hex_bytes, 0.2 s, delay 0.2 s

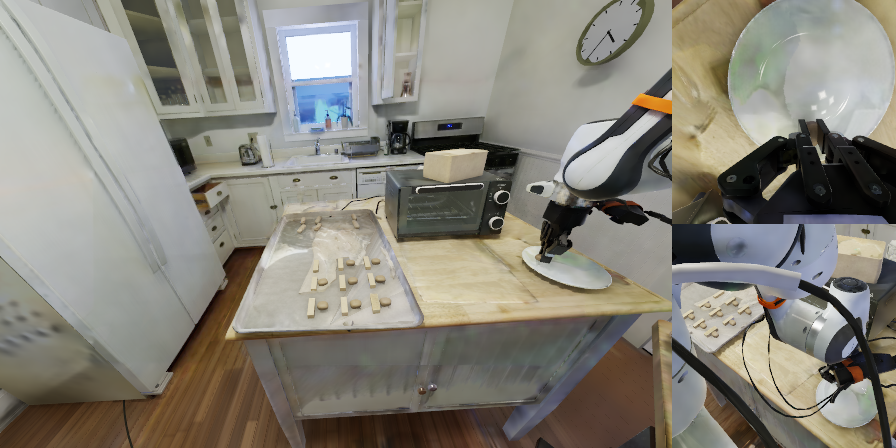R 564 393 473, 1 100 -1, -48 0 -88, 14. Camera 428, -3 47 88, 100 7 0

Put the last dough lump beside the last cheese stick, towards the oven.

6BA88F7C480B8067BCFFF
